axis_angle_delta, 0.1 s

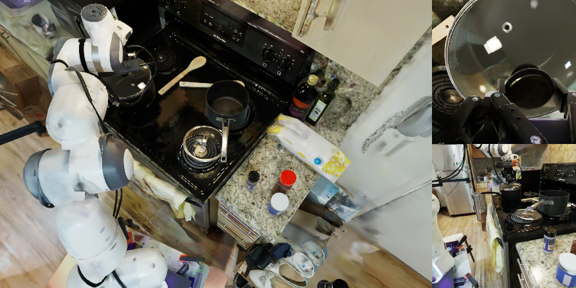R 635 391 158, 21 18 -96, -63 78 1, 55. Camera 76 -239 1007, 42 17 -89, 39 -92 1

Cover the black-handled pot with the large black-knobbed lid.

position: 1.2 0.6 -1.0; rotation: -0.88 0.47 0.00 3.0; gripper: 1.4
